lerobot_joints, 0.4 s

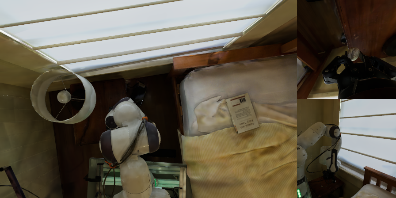R joints 10 45 4 -127 -122 170 139, 399 156 -173, 22 -3 -98, 9 100 -1, 49. Camera 395 -7 1348, 5 0 -100, 6 -100 0
{"j1.pos": 9.7, "j2.pos": 45.3, "j3.pos": 3.5, "j4.pos": -127.4, "j5.pos": -122.2, "j6.pos": 170.4, "j7.pos": 139.2, "grip.pos": 56}

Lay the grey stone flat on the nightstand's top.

{"j1.pos": 9.4, "j2.pos": 56.8, "j3.pos": 7.9, "j4.pos": -118.3, "j5.pos": -124.9, "j6.pos": 164.9, "j7.pos": 142.1, "grip.pos": 11}
